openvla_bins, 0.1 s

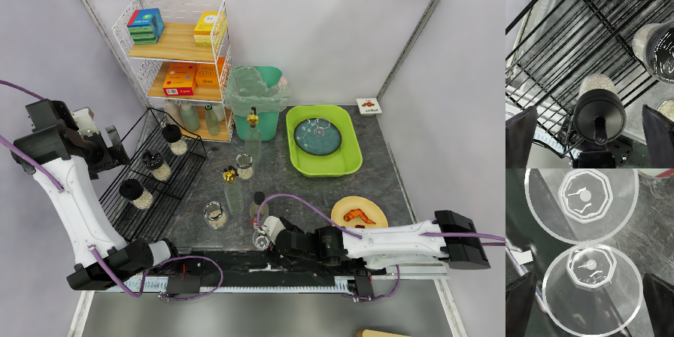R 88 262 773, -51 17 84, 46 -77 44, 84. L -389 -5 637, -22 0 98, 90 -39 20, 82. Camera 859, -2 -50 -86

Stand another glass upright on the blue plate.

128 128 128 128 128 128 255 128 128 128 128 128 128 255
